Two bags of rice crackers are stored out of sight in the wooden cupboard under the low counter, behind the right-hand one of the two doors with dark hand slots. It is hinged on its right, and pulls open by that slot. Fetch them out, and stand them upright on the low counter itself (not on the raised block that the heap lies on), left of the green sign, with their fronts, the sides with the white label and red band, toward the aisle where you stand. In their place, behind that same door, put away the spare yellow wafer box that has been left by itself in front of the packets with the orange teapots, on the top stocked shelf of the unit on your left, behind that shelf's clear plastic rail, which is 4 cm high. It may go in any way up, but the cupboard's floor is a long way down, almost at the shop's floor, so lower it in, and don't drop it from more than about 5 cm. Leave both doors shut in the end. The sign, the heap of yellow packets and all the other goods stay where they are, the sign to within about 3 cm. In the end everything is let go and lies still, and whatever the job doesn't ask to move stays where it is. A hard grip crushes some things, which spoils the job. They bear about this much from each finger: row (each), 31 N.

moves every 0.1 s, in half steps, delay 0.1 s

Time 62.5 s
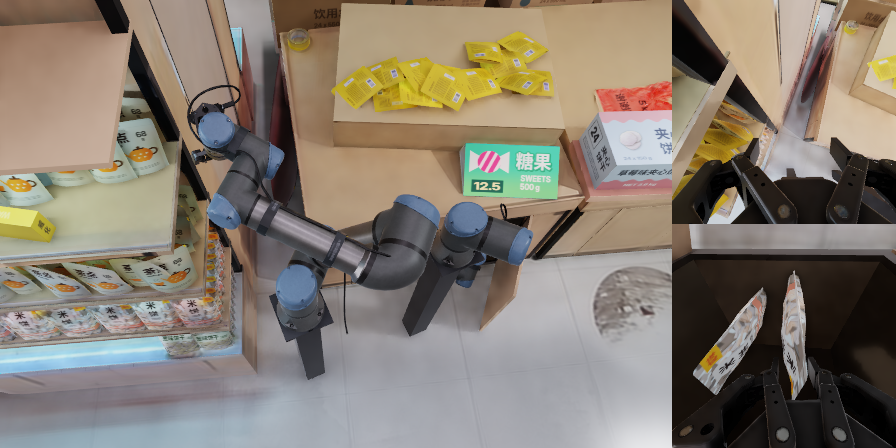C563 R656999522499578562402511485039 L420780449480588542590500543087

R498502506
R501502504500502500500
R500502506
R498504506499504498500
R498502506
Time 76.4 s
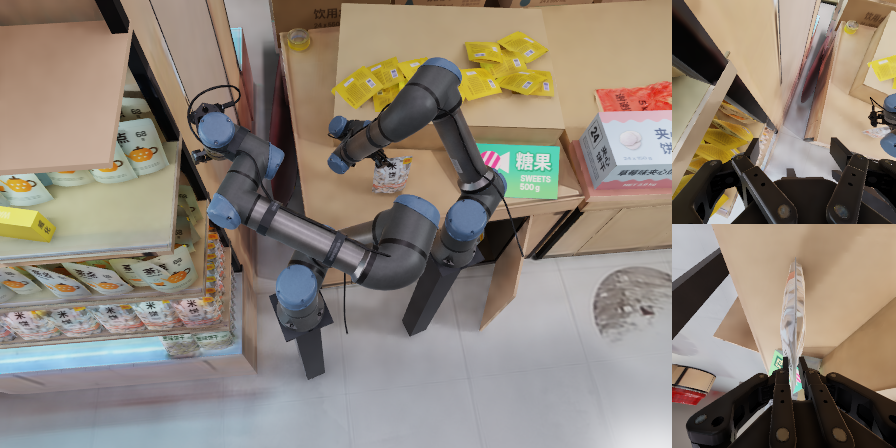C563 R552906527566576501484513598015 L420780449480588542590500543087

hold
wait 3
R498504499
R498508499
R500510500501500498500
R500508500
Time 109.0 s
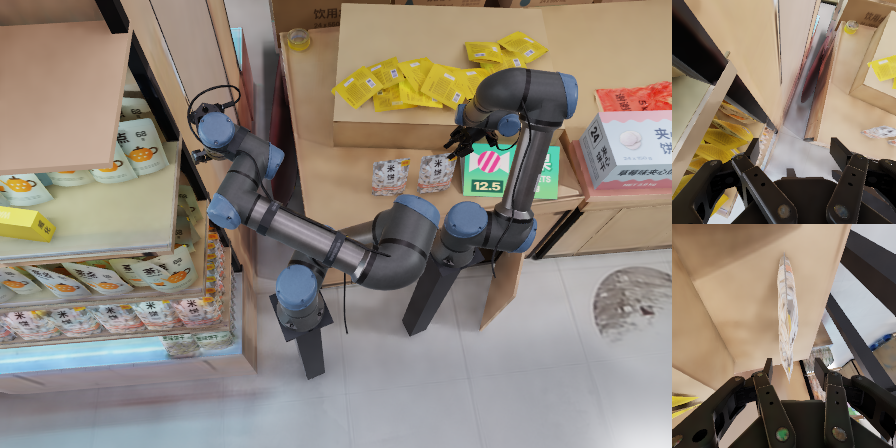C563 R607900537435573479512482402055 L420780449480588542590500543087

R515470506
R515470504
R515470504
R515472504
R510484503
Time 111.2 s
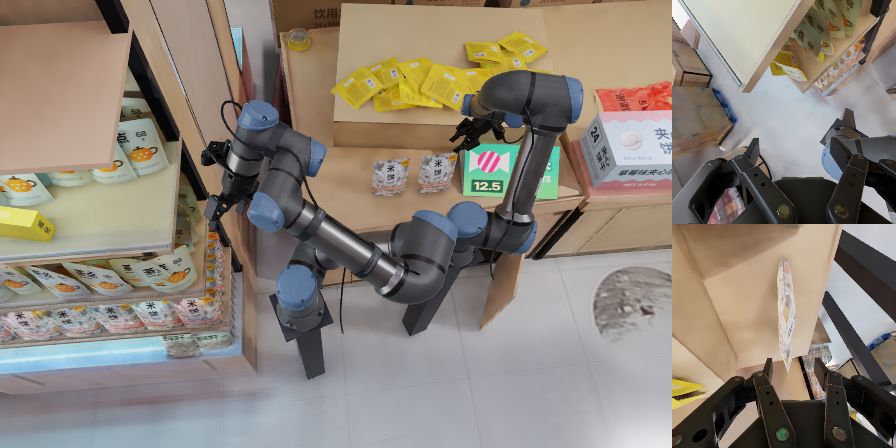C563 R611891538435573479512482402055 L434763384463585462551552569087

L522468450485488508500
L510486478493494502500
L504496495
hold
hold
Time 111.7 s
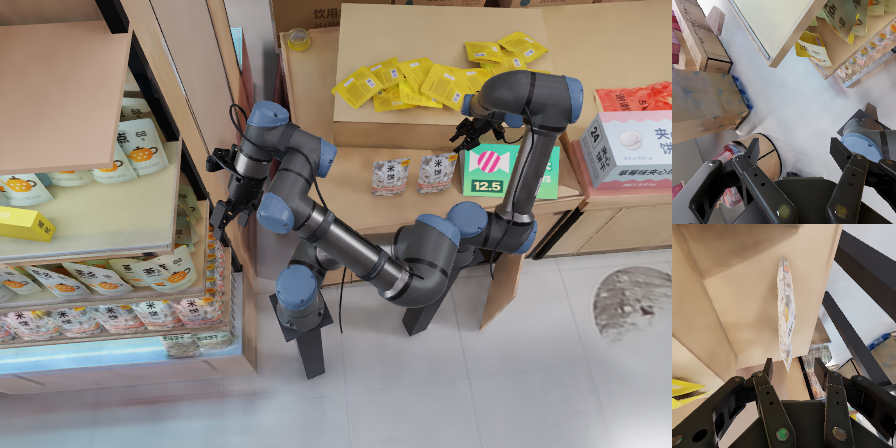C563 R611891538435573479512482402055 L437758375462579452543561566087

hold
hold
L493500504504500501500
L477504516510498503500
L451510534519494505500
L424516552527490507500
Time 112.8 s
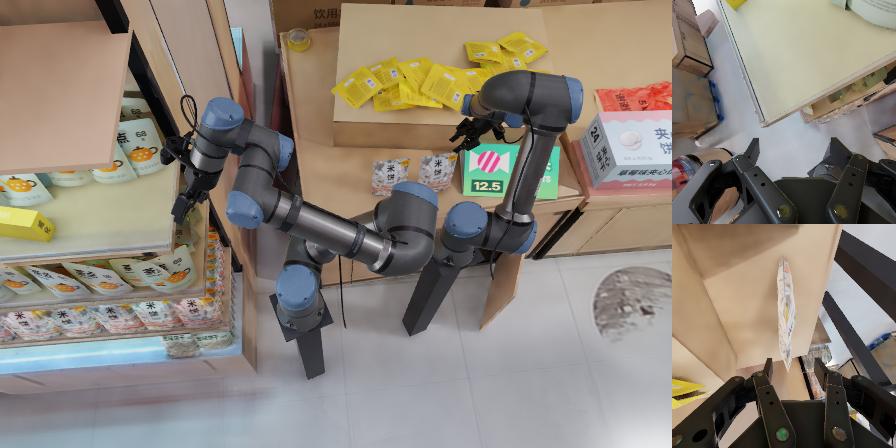C563 R611891538435573479512482402055 L407761391456586475528539588087

L299490524545490531500
L300482504542492534500
L307476485538496535500
L321472466534498536500
L341470453528500535500
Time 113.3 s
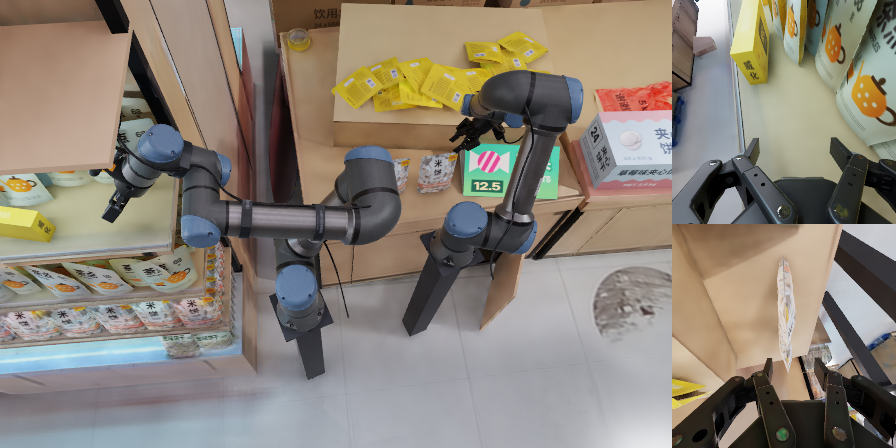C563 R611891538435573479512482402055 L362757394435576500515513598087

L366470445522500533500
L391472445517500529500
L414478450512500524500
L441484459509502519500
L466490474505502512500
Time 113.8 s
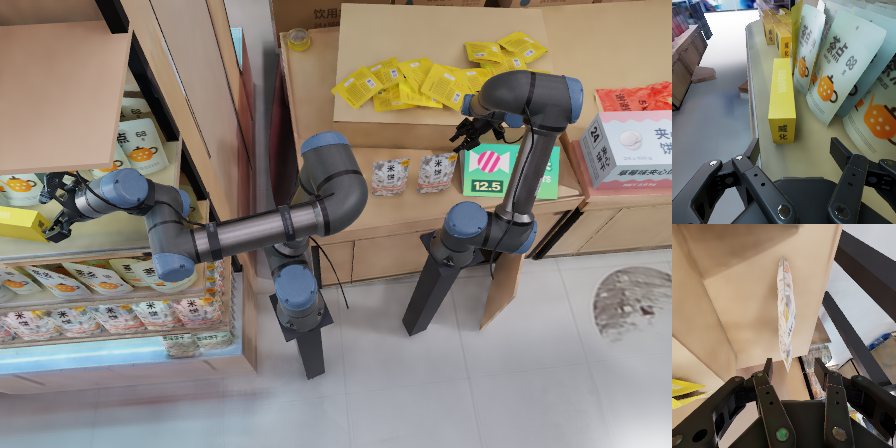C563 R611891538435573479512482402055 L334750382419557511514501599087

L487496488
L497500497
hold
hold
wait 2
L489504503501500498482
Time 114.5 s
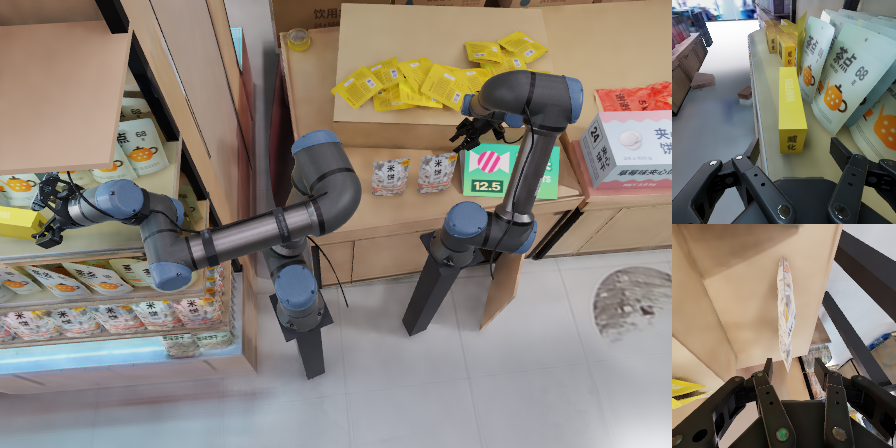C563 R611891538435573479512482402055 L331749380417554512515500599087

L478508504501498498482
L469510506499498496484
L472510505
L474508505
L476508504501498498500
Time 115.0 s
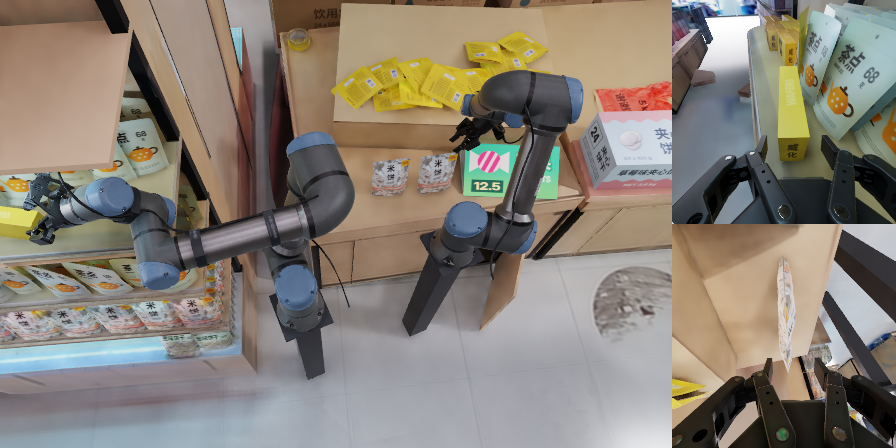C563 R611891538435573479512482402055 L326751381418556511514500599069

L479504502
L481506503
L482506504
L484504504501500498500
L487504503
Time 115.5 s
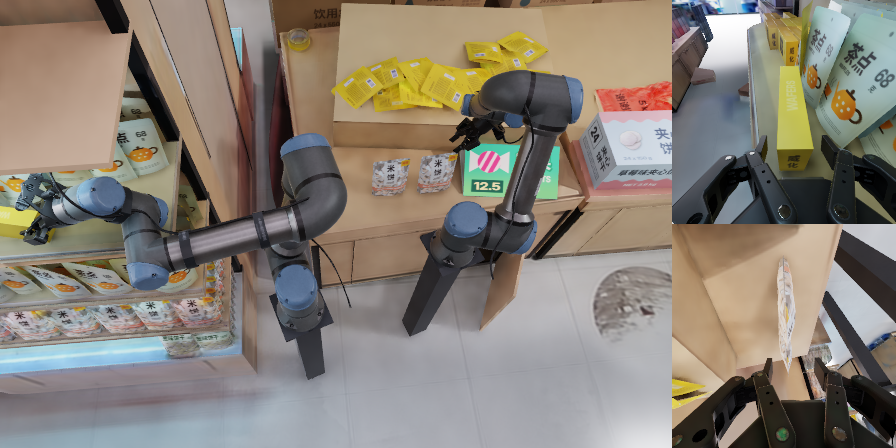C563 R611891538435573479512482402055 L322753381418557511513500599069

L487504503
L487504503
L489502501
L491502502
L491502502498500499500
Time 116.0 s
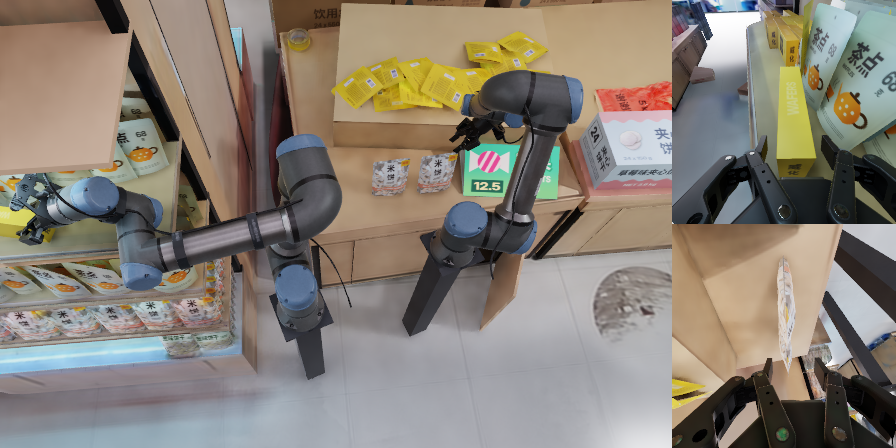C563 R611891538435573479512482402055 L319754381419557511513499599069

L491502502
L491502502
L493502502
L493500502
L493500502
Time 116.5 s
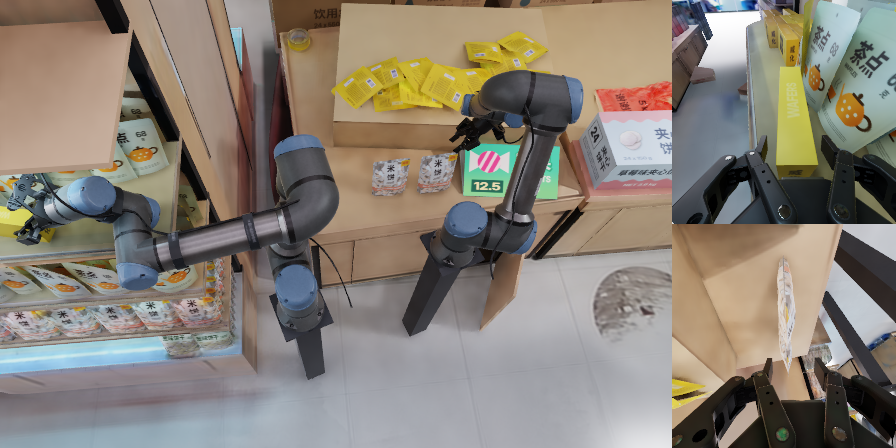C563 R611891538435573479512482402055 L318754382419558511513500599069

L493500502
L493500502501500498500
L496500501
L496502501
L496502501
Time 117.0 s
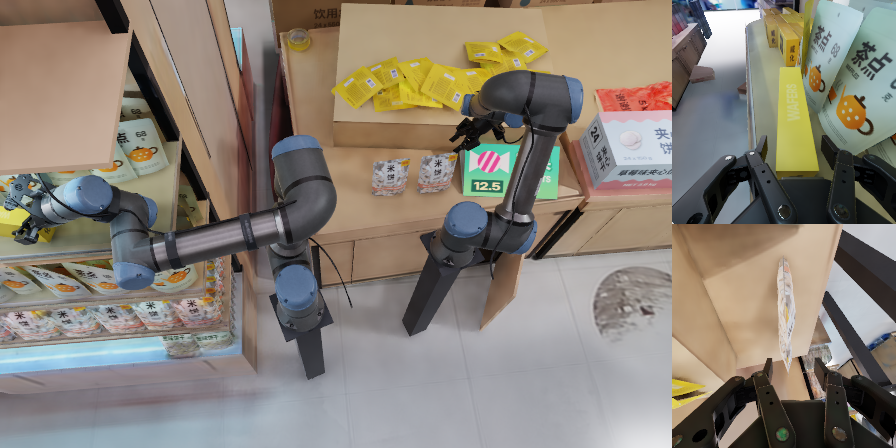C563 R611891538435573479512482402055 L316754382420558511513500599069

L493502502
L493502502
L493502502
L496500501500500500460
L498500501500500500460
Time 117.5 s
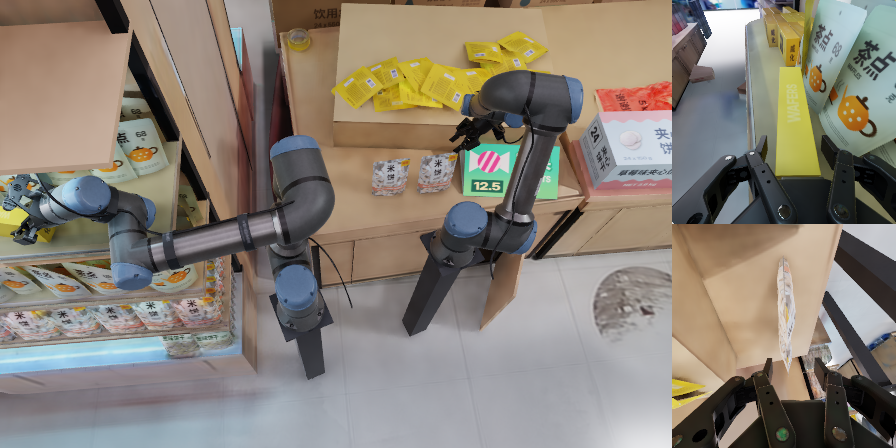C563 R611891538435573479512482402055 L315755382420559511513500599069

L500498500500500500460
L500500500500500500460
L500500500500500500460
L499500502500500500460
L500500500500500500461
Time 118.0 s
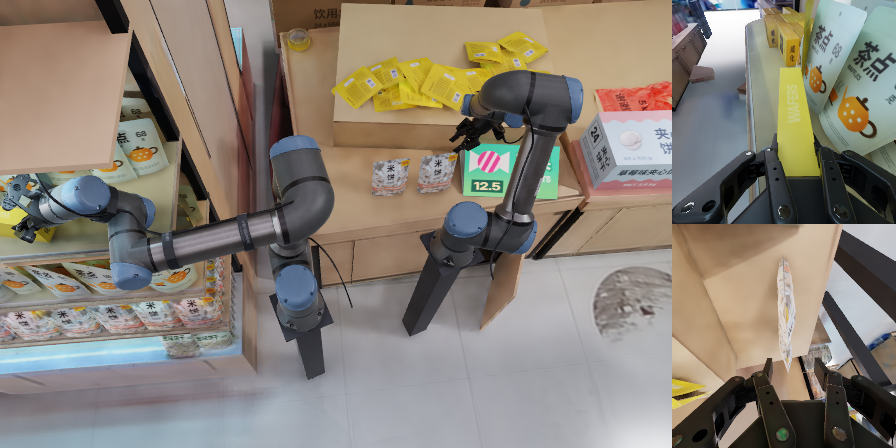C563 R611891538435573479512482402055 L315755382420558511513500599039

L500500500500500500461
L500500500
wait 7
L504490499
L508478500
L511468499
L511462499
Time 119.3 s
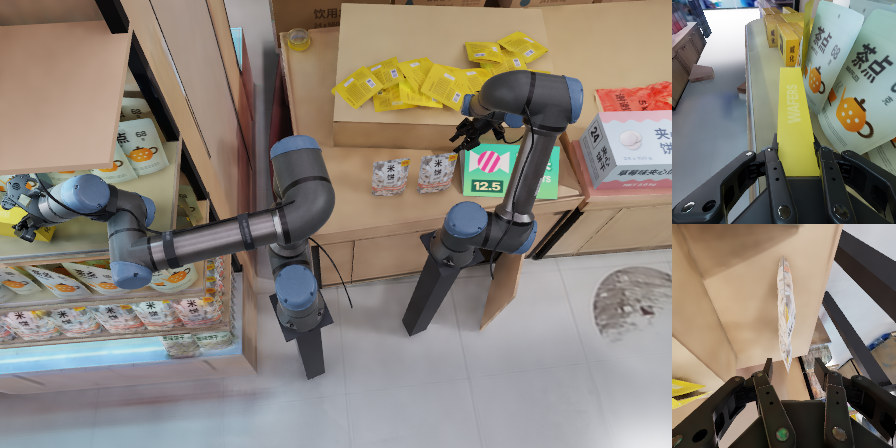C563 R611891538435573479512482402055 L316753382420559511513500599039

L511464497
L511464497
L511464497
L511464499
L508476500
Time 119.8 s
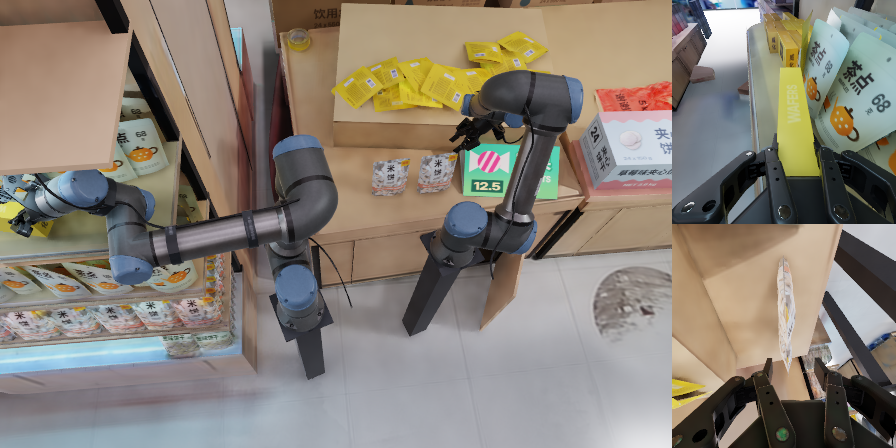C563 R611891538435573479512482402055 L318746382420559511513500599039

L504488499
L502496499
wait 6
L503500503
L516502509501494498490
L536502518501486498490
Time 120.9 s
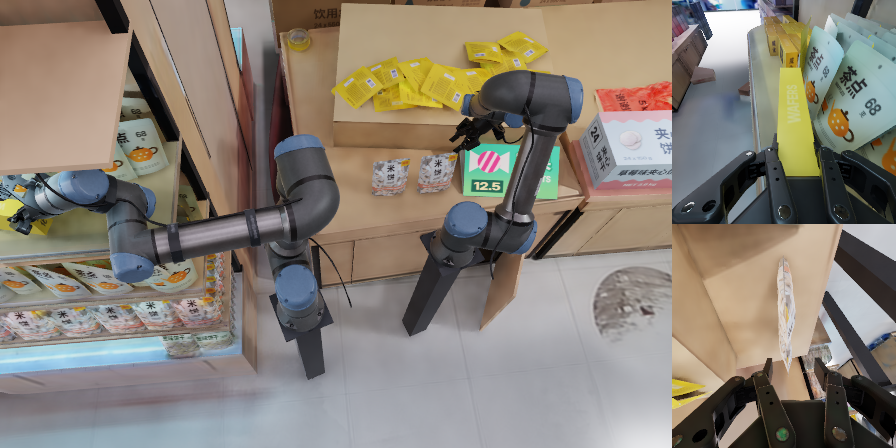C563 R611891538435573479512482402055 L319744382420559510513500599039

L561502527500476500490
L579498530499470504490
L596494528500464506490
L608492521503460511490
L621488512505456514490
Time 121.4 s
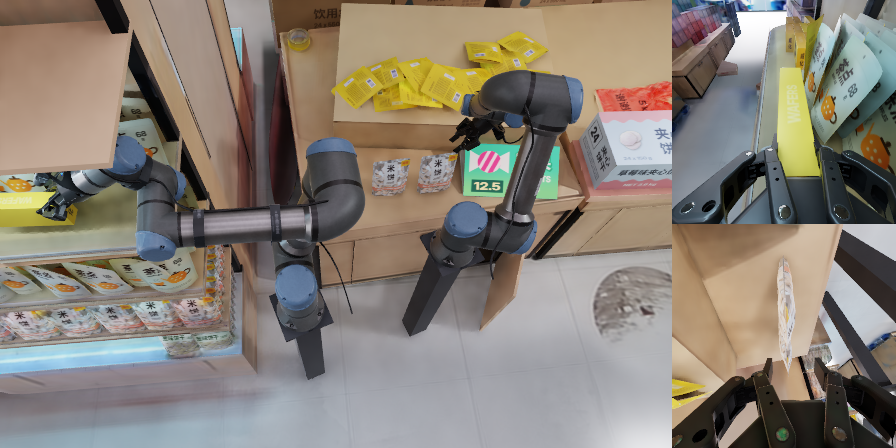C563 R611891538435573479512482402055 L335743387418557493491500600039

L628486504507456521490
L632480495508458523490
L630482488509460527490
L624482480511464528490
L610486476512468526490
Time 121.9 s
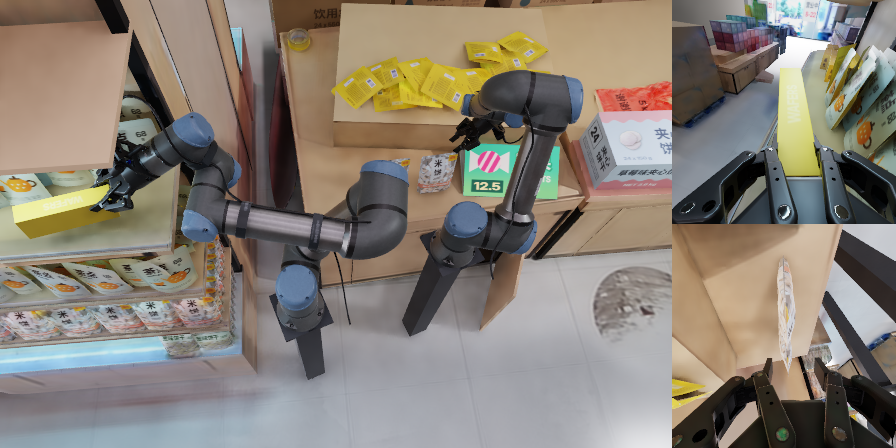C563 R611891538435573479512482402055 L365740386416544468460489591039

L594486476510474524490
L572490480507480519490
L545494487505488512490
L521498493503494505490
L504500499
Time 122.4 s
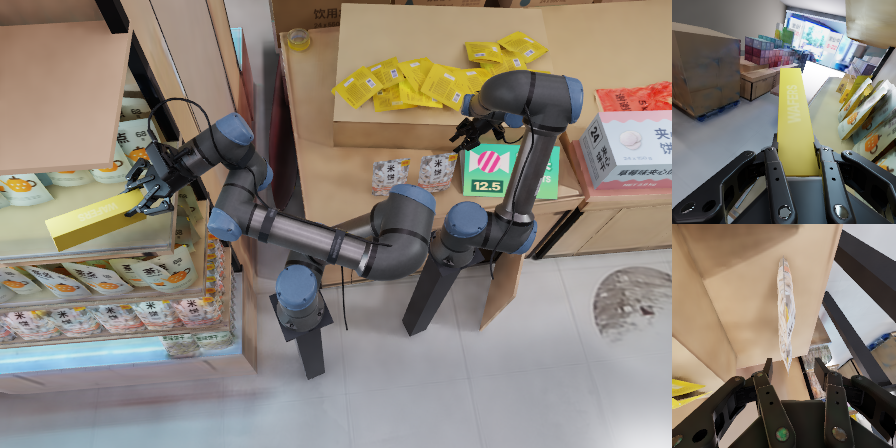C563 R611891538435573479512482402055 L382737382417534456448477582039

hold
hold
hold
L499500504
L503498513503504497490
L507494527504508493490
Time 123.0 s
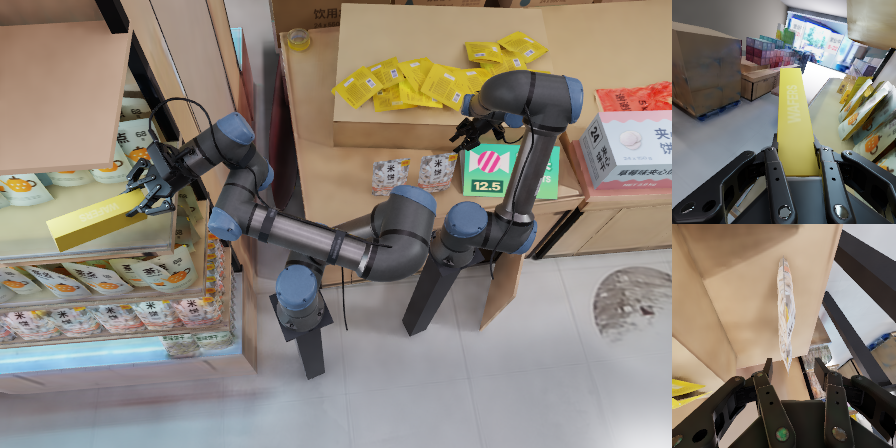C563 R611891538435573479512482402055 L382737382417534456447477582039

L514488541507514489490
L521486553508516488490
L529486562511518484490
L542484567511520482490
L554486569512520478490
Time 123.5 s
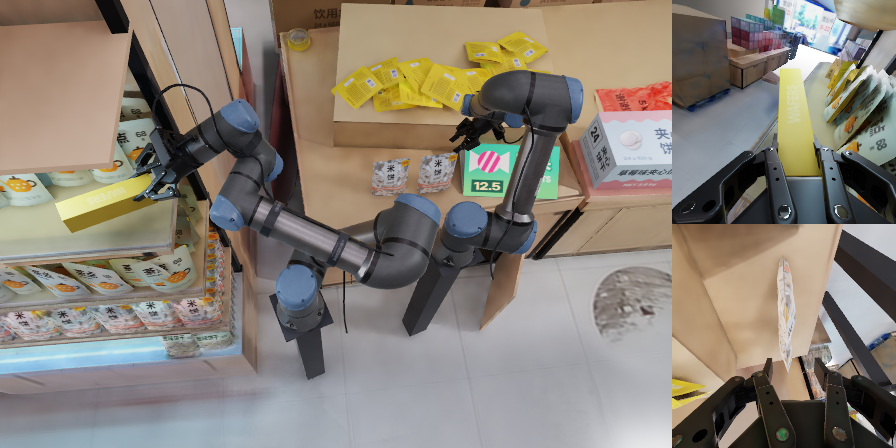C563 R611891538435573479512482402055 L387735393416544468454477586039

L567486568511522476490
L580486563511522474490
L590488558509522474490
L603490547509518474490
L610492536507518473490
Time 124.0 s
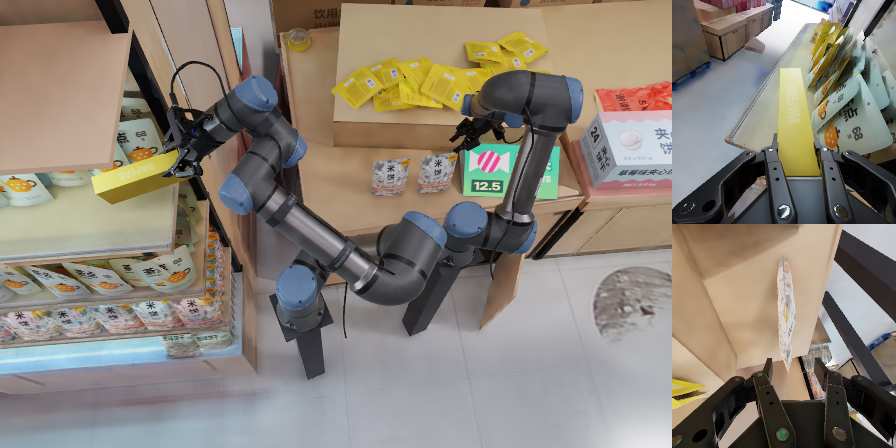C563 R611891538435573479512482402055 L404733407423563486465477591039

L614494525507516473490
L612494514505516472490
L609494503502512476490
L601496494502510478490
L588498489501508482490
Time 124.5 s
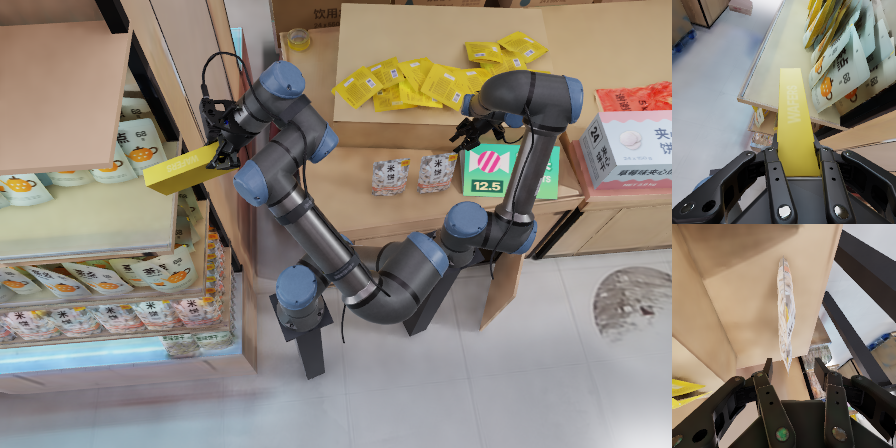C563 R611891538435573479512482402055 L429732411437578497471481594039

L572498488500508484490
L555498488499506487490
L536498491500502492490
L516498496
L504498499
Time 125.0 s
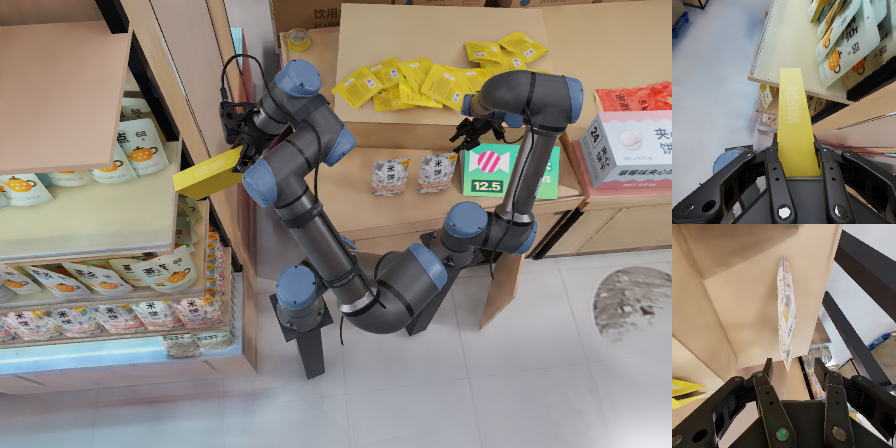C563 R611891538435573479512482402055 L442732409446584499473484595039

hold
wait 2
L499514520503504497490
L498556574508508486490
L506618647513514466490
L532676703516518448490
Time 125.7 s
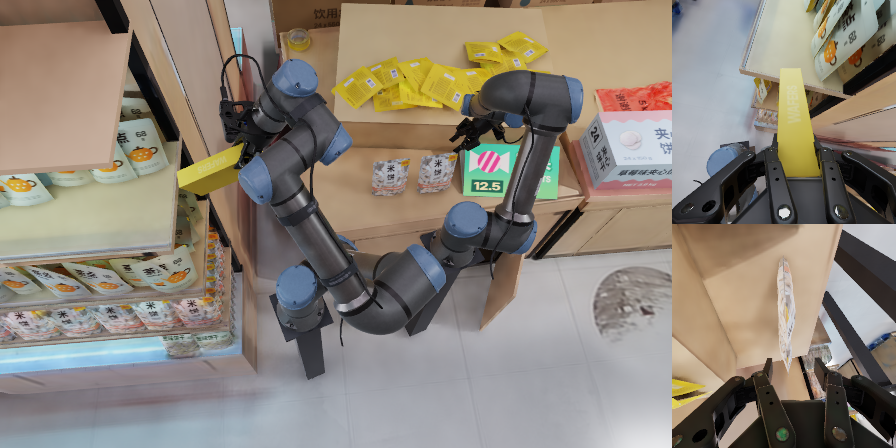C563 R611891538435573479512482402055 L442738417451587503475482595039

L573716727515520436490
L562648645510512457490
L591654629506510456490
L623668619503508451490
L613650601499508456490
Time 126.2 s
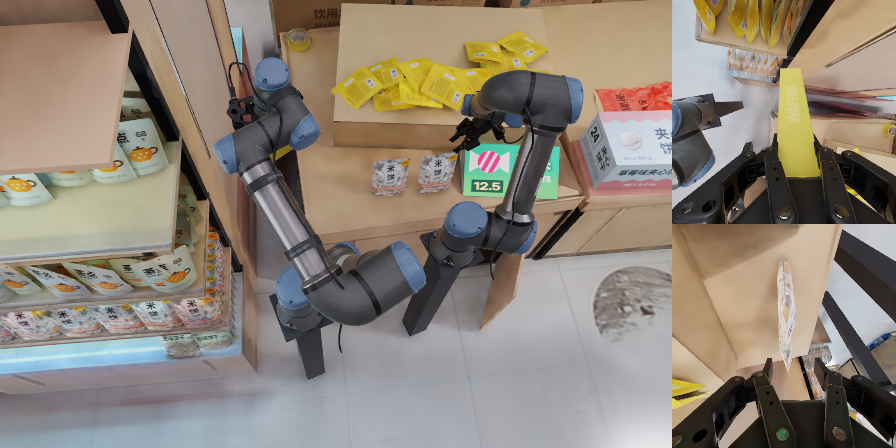C563 R611891538435573479512482402055 L457776455488598516479482596039

L608622567496504462490
L603604547495504465490
L606608543495504465490
L549546518498502485490
L512512503
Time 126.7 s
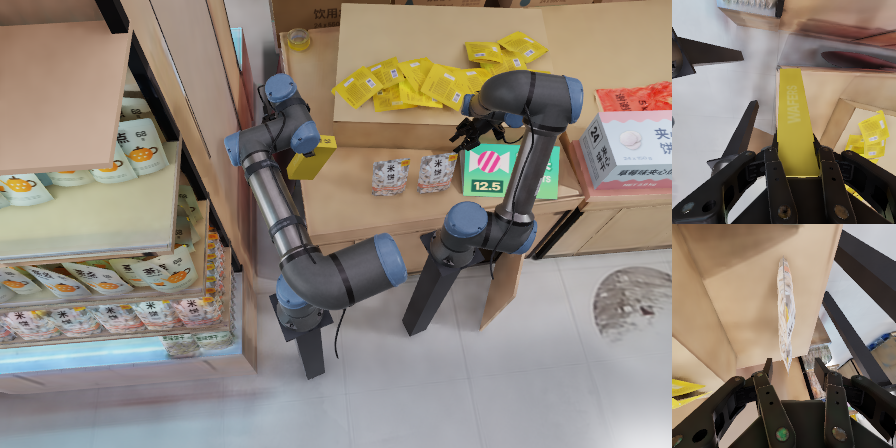C563 R611891538435573479512482402055 L481804470519597513478491597039

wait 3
R493496502
R477484508501500498500
R448464517504500495500
R419442524508498492500
R391424526511498491500
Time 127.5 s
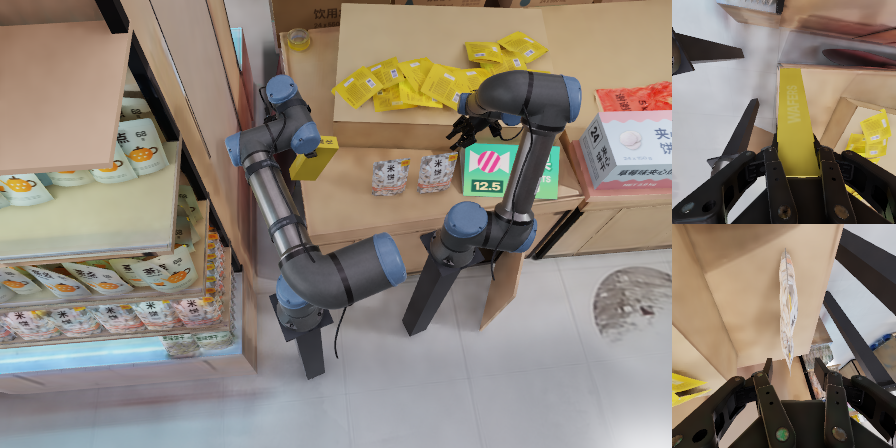C563 R606888540436574480511483402055 L482805471519597513478492597039

R368408522515498492500
R343394513516498494500
R325380496518498496500
R312370476518498501500
R308362452519500505500
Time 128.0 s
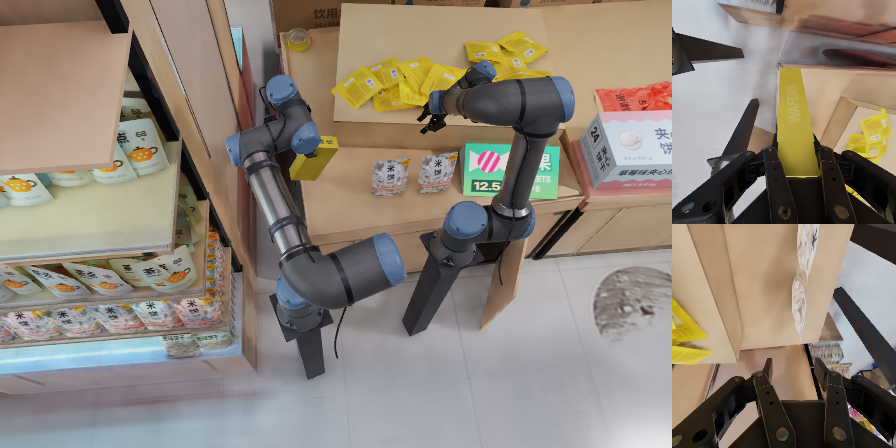C563 R572865543441579488512494401055 L482805471519597513478492597039

R308356427518498511500
R315354402516498517500
R330354379513496522500
R349358361509494527500
R371364351504492530500
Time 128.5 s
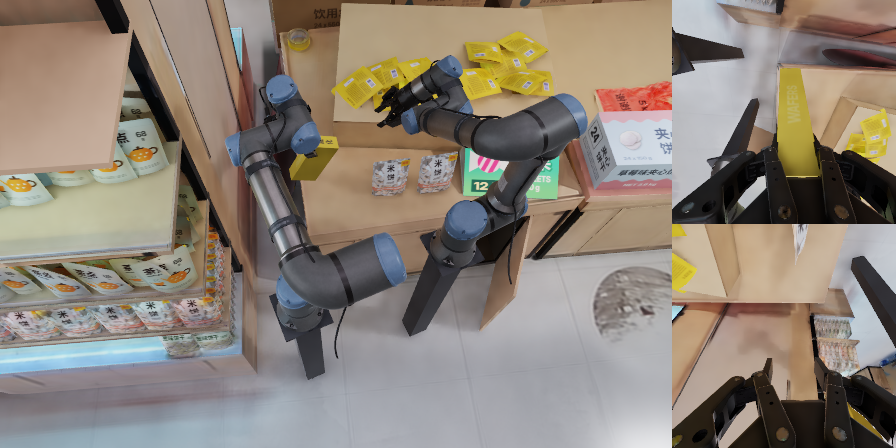C563 R531833523432573497514508401055 L482805471519597513478492597039

R395374345500492531500
R419388347497492528500
R444402356493490525500
R462418374494490523500
R477434394492490521500
